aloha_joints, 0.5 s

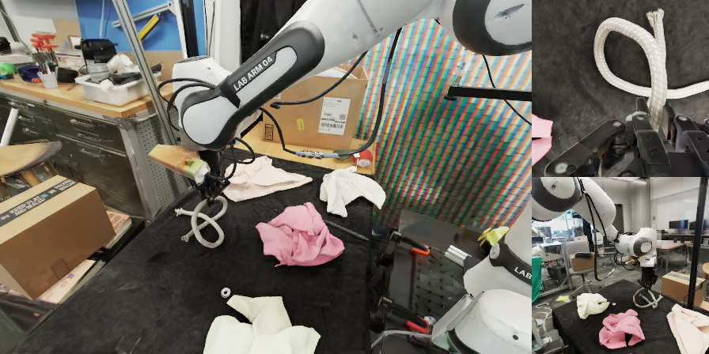R joints 21 38 -9 -92 8 130 100, 676 161 100, -1 0 -100, 100 -1 -1, 12. Camera 292 545 540, 40 -72 -56, -86 -51 4
[0.360, 0.664, -0.158, -1.604, 0.137, 2.263, 1.740, 0.14]

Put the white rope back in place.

[0.356, 0.649, -0.137, -1.620, 0.117, 2.267, 1.590, 0.01]
